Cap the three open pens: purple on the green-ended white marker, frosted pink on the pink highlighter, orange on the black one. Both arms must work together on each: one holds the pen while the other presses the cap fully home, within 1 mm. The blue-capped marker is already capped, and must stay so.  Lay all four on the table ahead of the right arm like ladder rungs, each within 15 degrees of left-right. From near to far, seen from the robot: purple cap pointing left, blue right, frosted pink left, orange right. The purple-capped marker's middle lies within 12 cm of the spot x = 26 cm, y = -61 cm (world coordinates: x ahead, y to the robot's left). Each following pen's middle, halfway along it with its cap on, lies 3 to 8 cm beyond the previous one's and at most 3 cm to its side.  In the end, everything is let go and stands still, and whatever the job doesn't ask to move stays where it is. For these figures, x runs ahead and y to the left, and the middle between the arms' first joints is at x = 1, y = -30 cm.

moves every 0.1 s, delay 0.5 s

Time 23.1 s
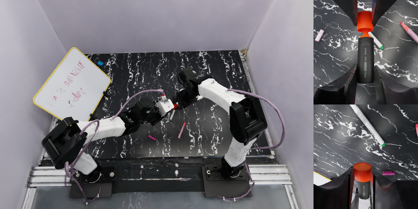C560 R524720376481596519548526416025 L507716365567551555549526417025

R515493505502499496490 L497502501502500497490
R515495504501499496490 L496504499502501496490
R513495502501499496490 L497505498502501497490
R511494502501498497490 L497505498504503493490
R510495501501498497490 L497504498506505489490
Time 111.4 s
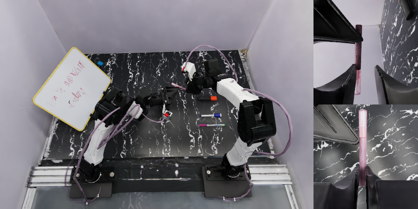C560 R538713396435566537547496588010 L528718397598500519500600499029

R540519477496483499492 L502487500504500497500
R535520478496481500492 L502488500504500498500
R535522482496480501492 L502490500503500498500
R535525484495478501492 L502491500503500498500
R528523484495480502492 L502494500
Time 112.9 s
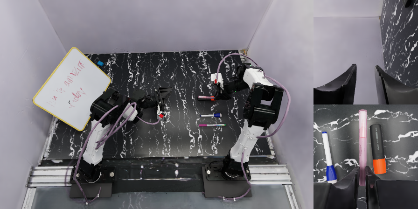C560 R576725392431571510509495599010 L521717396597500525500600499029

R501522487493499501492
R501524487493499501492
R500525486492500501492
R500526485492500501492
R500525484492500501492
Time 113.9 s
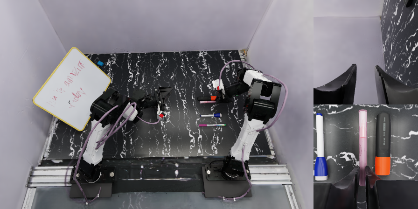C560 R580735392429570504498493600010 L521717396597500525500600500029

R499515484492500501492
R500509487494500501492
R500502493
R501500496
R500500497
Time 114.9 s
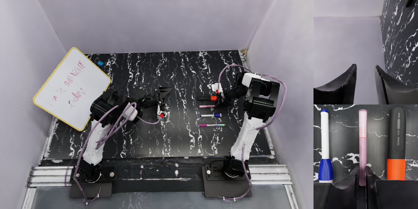C560 R580740388428570499498499600010 L521717396597500525500600500029

hold
R500500501500500500520
R500500501500501500520
R500500501500500500518
hold
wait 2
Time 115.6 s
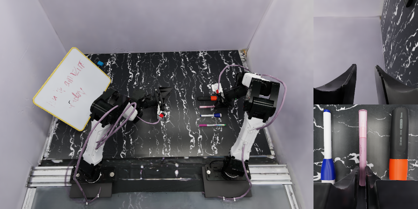C560 R580740388428570498498500600010 L521717396597500525500600500029

hold
R500487501
R500475501
R500453502
R501433505503500499500
R501439506504500499500
R500454502504500499500
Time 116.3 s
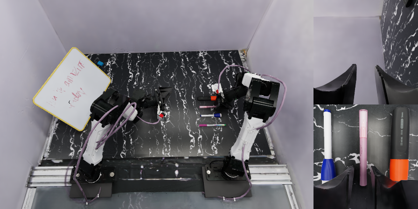C560 R580740387428570498498501600028 L521717396597500525500600500029

R499475498
R499487497
R500489501
R501490502503500500500
R501490503504500500500
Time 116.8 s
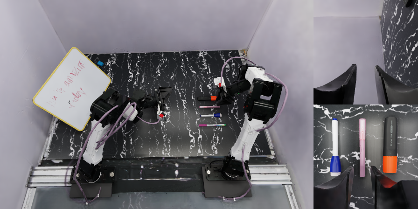C560 R580728388428570498498501600028 L521717396597500525500600500029

R501491504504500499500
R500491504504500499500
R500494504
R500498503
R499501502
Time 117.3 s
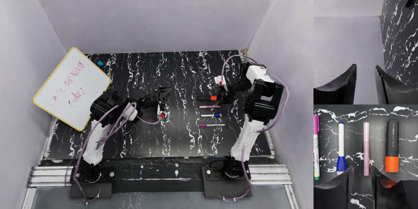C560 R579725387428569496498504600028 L521717396597500525500600500029

R499502501
R499503500
R499503500
R499502500
R499502500
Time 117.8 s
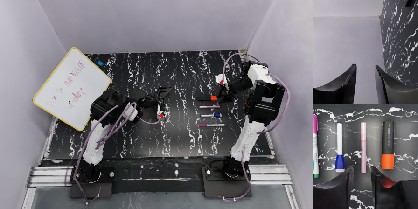C560 R580723388429570499498500600028 L521717396597500525500600500029

R499502500
R499502500
R499502500
R499502500
R500502500
R500502500
R500502499
R499502499
R499502499
R499502499
R500502499
R500502499
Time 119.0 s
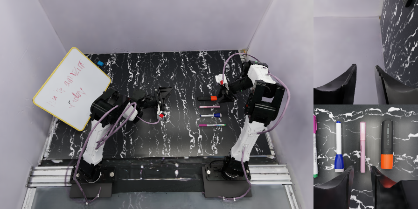C560 R580723388429570499498499600028 L521717396597500525500600500029

R500502499
R499502499
R499501499
R499501499
R500501499
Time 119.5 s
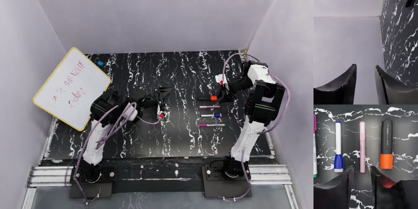C560 R580723388429570500498499600028 L521717396597500525500600500029

hold
hold
hold
hold
hold
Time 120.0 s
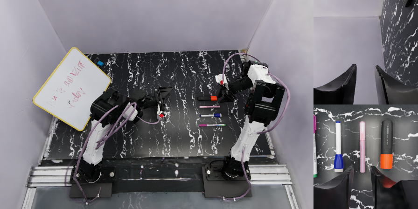C560 R580723388429570500498499600028 L521717396597500525500600499029

done
